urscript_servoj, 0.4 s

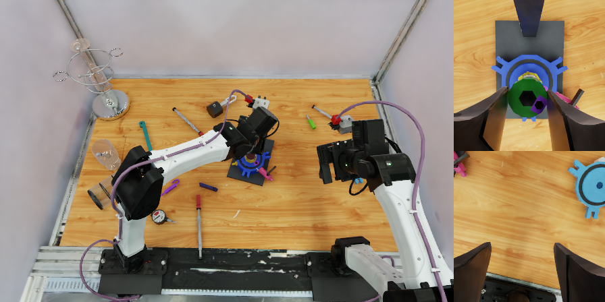R joints 7 55 60 -60 -5 -8, 218 -269 201, 55 15 -82, 27 -96 0, 69. L joints -52 111 91 -30 -25 -26, 347 -48 140, 68 -20 -71, -27 -96 1, 38. Camera -163 7 962, 50 3 -86, 2 -100 -2
servoj([0.1139, 0.9600, 1.0429, -1.0389, -0.0836, -0.1331]) # right
rq_move(67) # right
servoj([-0.9135, 1.9403, 1.5859, -0.5231, -0.4377, -0.4623]) # left
rq_move(152) # left

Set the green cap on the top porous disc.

rq_move(66) # right
servoj([-0.9135, 1.9403, 1.5863, -0.5255, -0.4377, -0.4623]) # left
rq_move(66) # left
